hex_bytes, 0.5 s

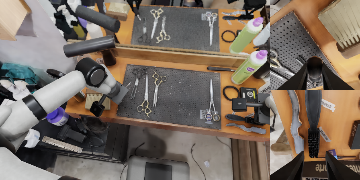R 400 667 167, 13 99 -3, 21 1 98, 33. L -109 667 267, 12 98 16, -78 -1 63, 21. Camera 726, -6 92 39, 100 7 0

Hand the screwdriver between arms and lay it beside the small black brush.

9508146BB61996F5798D76E366D74A9757C07CEFFF
